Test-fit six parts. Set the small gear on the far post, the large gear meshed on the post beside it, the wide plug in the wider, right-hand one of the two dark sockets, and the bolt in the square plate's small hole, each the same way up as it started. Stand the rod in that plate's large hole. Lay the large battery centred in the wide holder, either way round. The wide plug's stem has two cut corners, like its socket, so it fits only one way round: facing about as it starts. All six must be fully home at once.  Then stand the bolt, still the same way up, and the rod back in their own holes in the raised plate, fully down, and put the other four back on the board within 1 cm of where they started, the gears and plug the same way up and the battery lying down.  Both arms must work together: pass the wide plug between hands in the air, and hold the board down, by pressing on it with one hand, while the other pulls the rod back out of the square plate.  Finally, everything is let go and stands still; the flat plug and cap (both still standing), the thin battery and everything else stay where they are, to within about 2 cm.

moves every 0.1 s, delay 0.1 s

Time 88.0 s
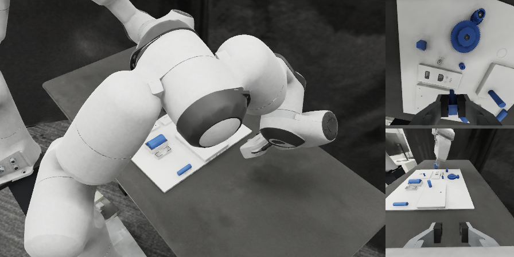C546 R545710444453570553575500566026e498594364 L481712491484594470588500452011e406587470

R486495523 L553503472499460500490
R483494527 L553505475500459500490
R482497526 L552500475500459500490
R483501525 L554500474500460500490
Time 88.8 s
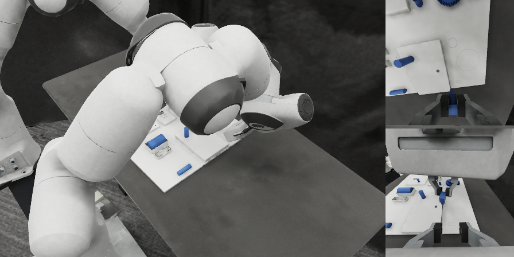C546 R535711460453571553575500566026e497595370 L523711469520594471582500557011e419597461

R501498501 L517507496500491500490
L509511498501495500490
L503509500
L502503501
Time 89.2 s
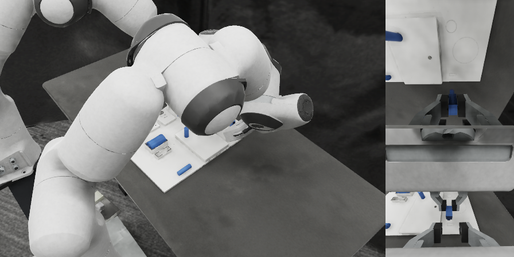C546 R535711460453570553575500566026e497595370 L529714466523594473575501566011e423601458

L502498501
hold
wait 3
R496505503
R493510507
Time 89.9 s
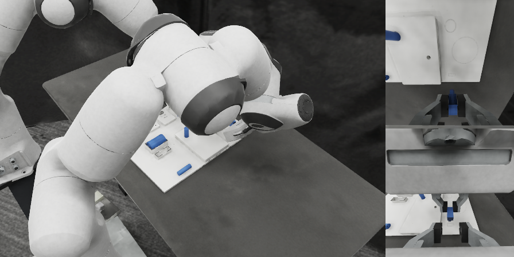C546 R535711460453570553575500566026e497595370 L530714467523594474575500567011e424601458

R492513509
R494512509
R498506505
R501502502
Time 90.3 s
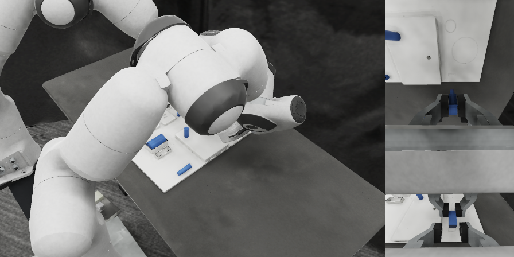C546 R531715463453570553575500566026e498597372 L530714467523594474575500567011e424601458

hold
hold
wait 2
R500501501500500500474
R500500501500500500474
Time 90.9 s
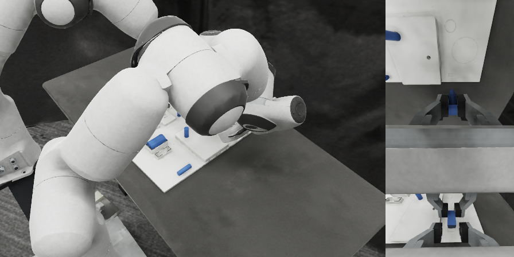C546 R532715463453570553575500566019e499598372 L530714467523594474575500566011e424601458

R500500501500500500489
R500500500500500500489
R500500500500500500489
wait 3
L500500500500500500522
L500500500500500500522
L500490500500501500521
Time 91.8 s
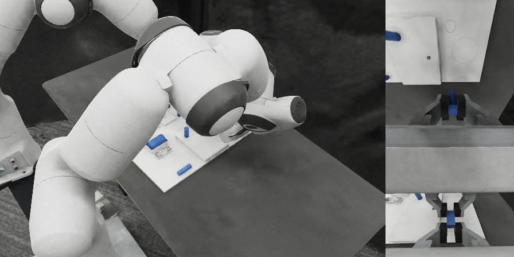C546 R532715463453570553575500566011e499598372 L530713467523594474575500567021e423601458

L499481500
R500507500 L487479501501506500500
R500513500 L474486504503509500500
R500524500 L454497507505517500500
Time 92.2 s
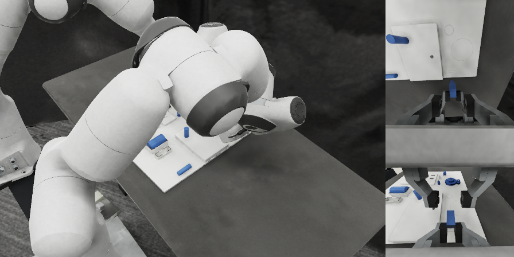C546 R532716463453570553575500566011e500599372 L528707467522594474578499562031e420596457

R501528501 L443500508506524500500
R501527502 L434500509507531500500
R501522502 L432499510509536499500
R501512501 L432500509510538499500
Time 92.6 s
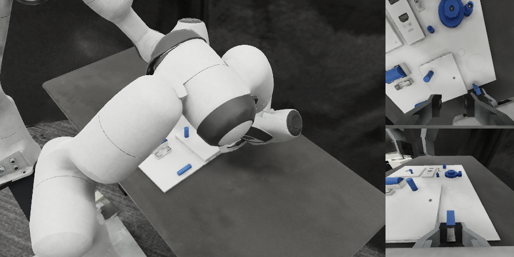C546 R531727463453570553575500566011e504605374 L505707471512596476596495526031e409586458

R501507500 L432500509510539499500
R501502500 L434500509510539499500
L434500510510538499500
L442504508508532499500
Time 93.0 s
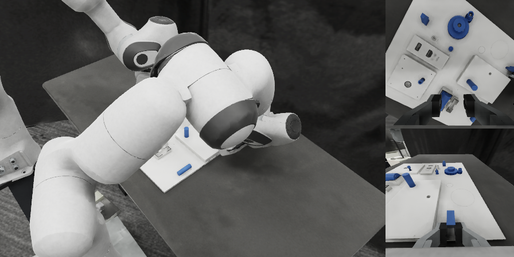C546 R531730463453570553575500566011e505607374 L477707475502599487594494468031e395577456

L450508507507526499500
L471525505506522499500
L486540503505520500500
L498547501504515500500
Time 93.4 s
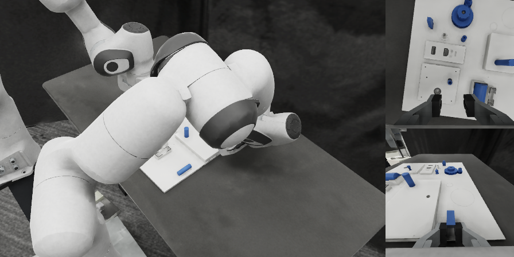C546 R532730463453570553575500566011e505607375 L460713477500600496575498434031e389575455

L501543502503510500500
L501524502502505499500
L500513501
L500506501
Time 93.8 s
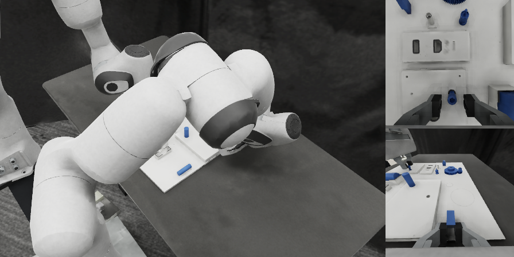C546 R532730463453570553575500566011e505607375 L460728477500600500566500425031e402582460

L500505500
L500503500
hold
hold
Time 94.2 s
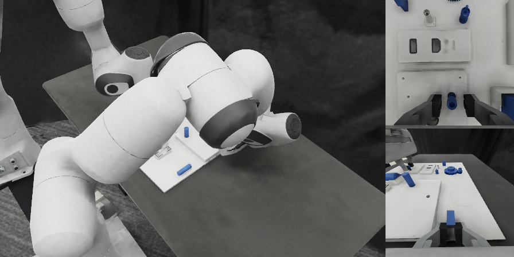C546 R532730463453570553575500566011e505607375 L460729477500600500566500425031e404583461

hold
hold
R500500500500500500514 L499500500500500500469
R500500500500500500509 L500500500500500500469
R504494496500500500509 L499493500500500500484
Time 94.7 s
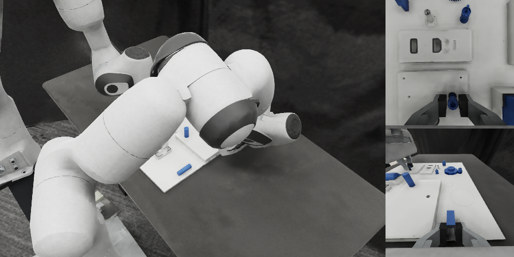C546 R532730463453570553575500566016e505607374 L460729477500600500566500425014e403582461

R508488491 L499487500500500500489
R514478483 L499474500500500500489
R516474477 L499466500500500500489
R520472467 L522468495
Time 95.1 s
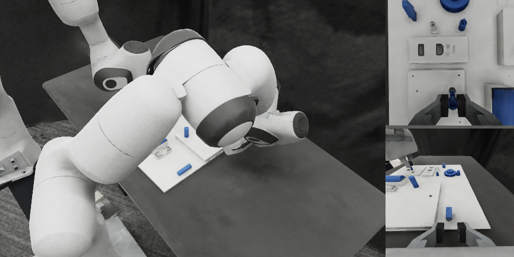C546 R536724459453570554575499566020e503603372 L460722477501600500566500425011e399580459

R523471460 L546474490
R524470456 L565490485
R523469458 L565499486
R519475466 L563504490
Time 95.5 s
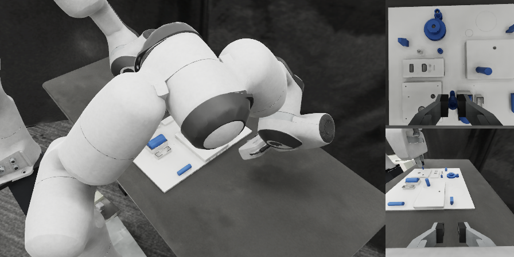C546 R546711443453570554575500566020e500596364 L479713473501600500566499425011e399579456

R516479472 L564502490
R510488481 L560500489
R507492487 L553502489
R502497494 L538516494
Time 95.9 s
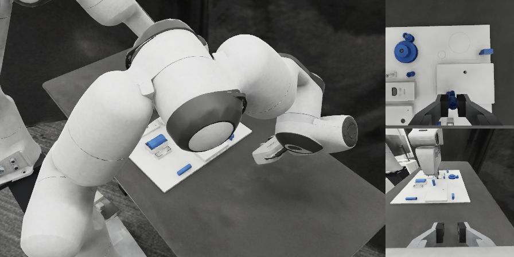C546 R553703433453570554575500566020e497592359 L503713468501600500566499425011e413589456

R500499498 L527528496
L512530499
L505521500
L500506501
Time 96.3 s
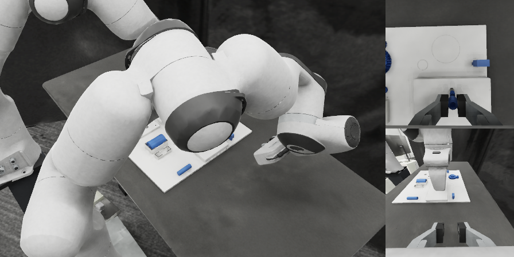C546 R553703432453570554575500566020e497591359 L513723467500600500566500425011e422598457

hold
hold
hold
hold
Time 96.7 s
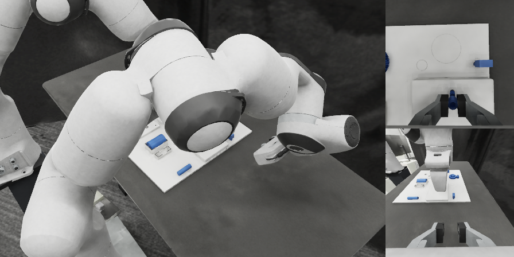C546 R553703432453570553575500566020e496591359 L513724467500600500566500425011e422599457

hold
L500502500
L500504500
L500504500
L500504500
L501504500
L501507500
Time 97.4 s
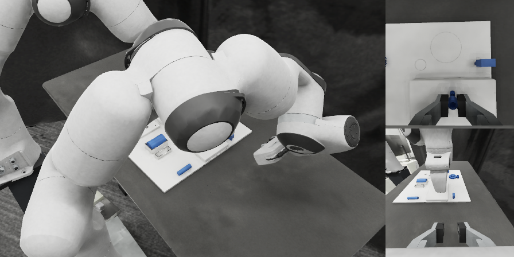C546 R553703432453570553575500566020e497591358 L512726467500600500566500425011e423600457

L501508500
L500506501
L500503501
L501503501
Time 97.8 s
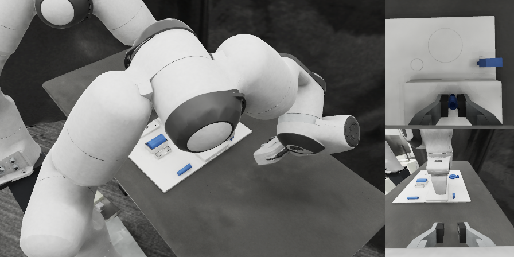C546 R553703432453570553575500566020e496591358 L512728467500600500566500425011e424601457

L501504501
L500503501
L500502501
L500502501
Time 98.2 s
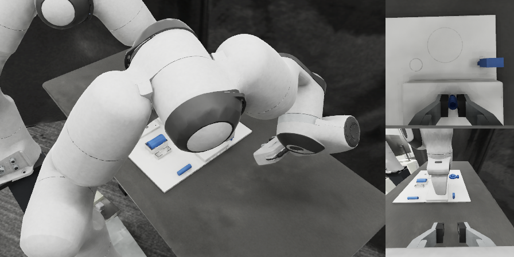C546 R553703432453570553575500566020e496591358 L513729467500600500566500425012e424601457

L500502501
L500502501
hold
L500502501
L500502501
L500501501500500500525
L500500501500500500525
L500491501500500500523
L500481500
L498478511
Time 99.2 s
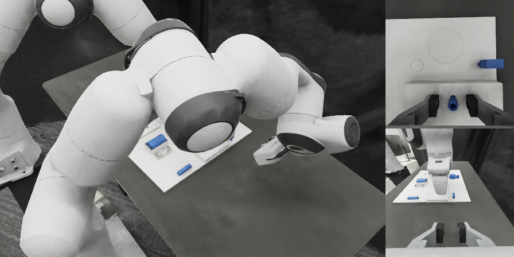C546 R553703432453570553575500566020e496591358 L513727467501600500566500425036e424601458

L494484521
L491495541
L490500552
L490499560
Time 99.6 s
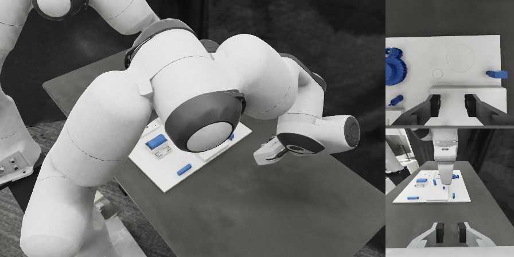C546 R553703432453570553575500566020e496591358 L511722479501600501566500425034e420598462

L491499561
L492500554499500501500
L494500547
L497509530
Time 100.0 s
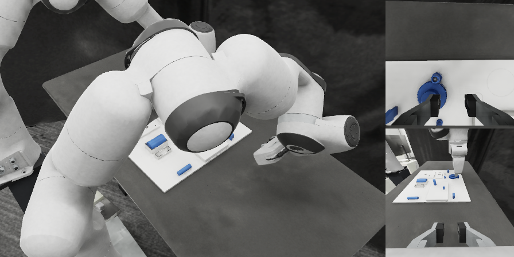C546 R553703432453570553575500566020e496591358 L506722504500600501567500425034e419600471

L498517520
L499519507
L501513502
L501505499
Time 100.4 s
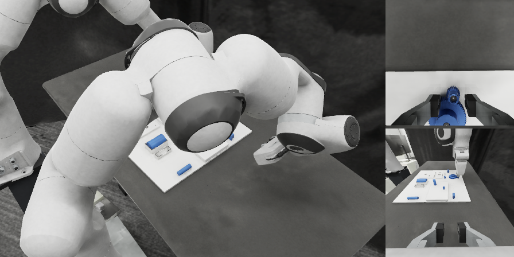C546 R553703432453570553575500566020e496591358 L505729512500600500567500425034e420605475

L501503499
L501502500
hold
hold
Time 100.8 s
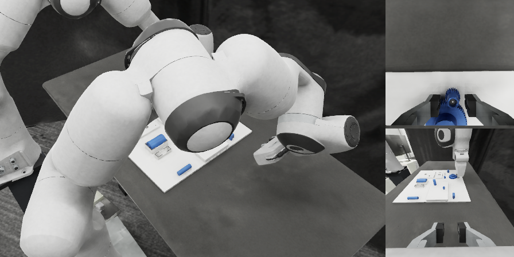C546 R553703432453570553575500566020e496591358 L505730511500600500566500425034e421606475

hold
hold
hold
L500499500500500500466
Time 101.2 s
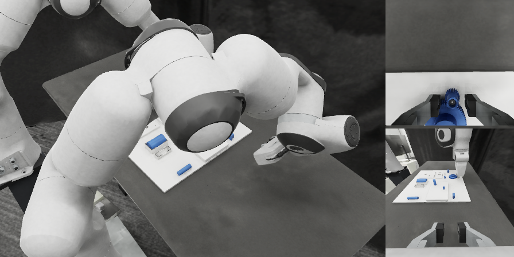C546 R553703432453570553575500566020e496591358 L506730511500600500566500425034e421606475

L500500500500500500466
L499494500500500500481
L499487499500500500487
L499479499500500500487
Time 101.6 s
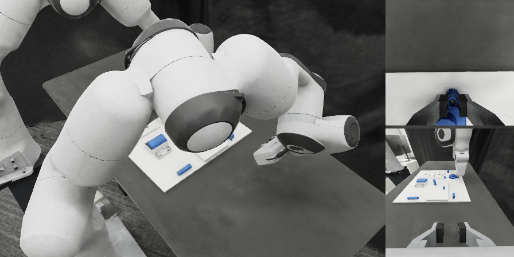C546 R553703432453570553575500566020e496591358 L506728511500600500566500425014e420605475

L499476499500500500487
L503485484
L507494468
L511501453
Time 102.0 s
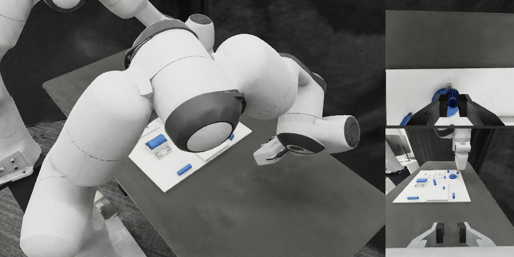C546 R553703432453570553575500566020e496591358 L506721508500600500566500425014e418600472

L513501451
L509508462
L507517471
L504522487
